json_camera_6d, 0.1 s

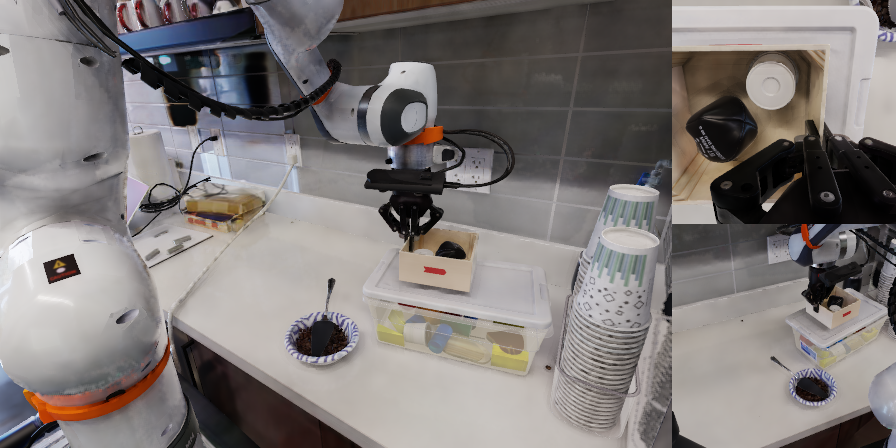R 152 43 766, 7 92 38, -91 -10 40, 5. Camera 540, -7 -91 -40
{"arm": {"position": [0.152, 0.043, 0.766], "rotation": [-0.407, 0.373, -0.834, -0.911, -0.096, 0.401], "gripper": 0.005}}

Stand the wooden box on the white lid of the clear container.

{"arm": {"position": [0.161, 0.037, 0.762], "rotation": [-0.397, 0.395, -0.828, -0.915, -0.102, 0.391], "gripper": 0.000}}
